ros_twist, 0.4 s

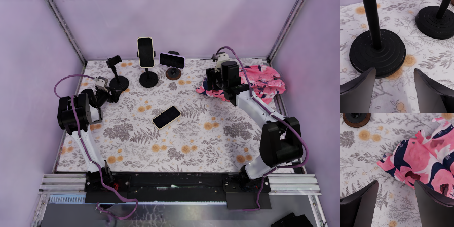R 440 -183 182, 83 23 -51, 27 -96 1, 56. L 489 329 57, 89 -43 -15, -42 -90 4, 57. Camera -185 -8 955, 50 3 -87, 1 -100 -3

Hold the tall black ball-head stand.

right_twist: {linear: {x: 0.000, y: 0.000, z: 0.000}, angular: {x: 0.00, y: 0.00, z: 0.00}}
right_gripper: {position: 0.056}
left_twist: {linear: {x: 0.015, y: 0.024, z: -0.004}, angular: {x: -0.08, y: -0.10, z: 0.04}}
left_gripper: {position: 0.056}
